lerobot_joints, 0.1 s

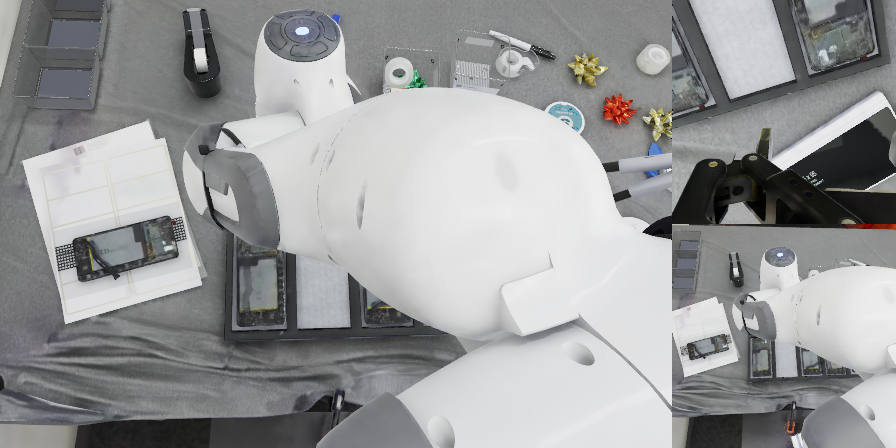R joints 32 15 -10 -133 8 149 31, 493 198 147, 1 4 -100, 30 95 5, 86. Camera 154 182 899, 35 -7 -93, -1 -100 7
{"j1.pos": 31.8, "j2.pos": 14.6, "j3.pos": -10.1, "j4.pos": -133.0, "j5.pos": 8.3, "j6.pos": 149.2, "j7.pos": 30.7, "grip.pos": 98}

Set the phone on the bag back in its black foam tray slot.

{"j1.pos": 36.2, "j2.pos": 18.2, "j3.pos": -10.8, "j4.pos": -130.2, "j5.pos": 6.8, "j6.pos": 149.3, "j7.pos": 44.0, "grip.pos": 98}
